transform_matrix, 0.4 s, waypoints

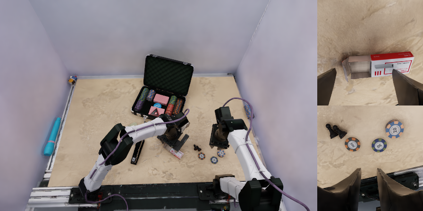R 186 -295 126, 21 -7 -97, -30 -96 1, 24. L 231 -86 29, 7 -23 -97, -64 -75 13, 84. Camera -147 -5 1000, 55 -2 -83, -3 -100 1
right matrix: 0.932 -0.296 0.211 0.186 -0.287 -0.955 -0.072 -0.295 0.223 0.006 -0.975 0.126; gripper: 0.024
left matrix: 0.762 -0.644 0.070 0.231 -0.617 -0.754 -0.226 -0.086 0.198 0.129 -0.972 0.029; gripper: 0.084

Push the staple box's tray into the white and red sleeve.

right matrix: 0.931 -0.296 0.212 0.186 -0.287 -0.955 -0.072 -0.295 0.224 0.006 -0.975 0.126; gripper: 0.025
left matrix: 0.766 -0.639 0.067 0.223 -0.614 -0.758 -0.220 -0.097 0.191 0.127 -0.973 0.019; gripper: 0.067
